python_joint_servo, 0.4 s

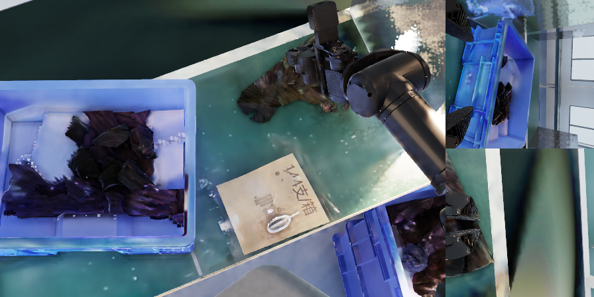R joints -34 -39 31 -72 -61 41 -18, 626 -375 19, 66 -5 -75, -8 -100 0, 13. L joints 74 6 7 -148 9 -4 -5, 259 232 190, 95 -12 -29, -12 -99 3, 92. Camera 134 2 1101, 30 -12 -95, -38 -93 0
right.servo_j([-0.596, -0.679, 0.534, -1.250, -1.062, 0.718, -0.318])
right.gripper.move(0.013)
left.servo_j([1.294, 0.104, 0.120, -2.579, 0.163, -0.063, -0.085])
left.gripper.move(0.092)

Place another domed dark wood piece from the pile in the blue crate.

right.servo_j([-0.515, -0.707, 0.490, -1.354, -1.120, 0.726, -0.405])
right.gripper.move(0.012)
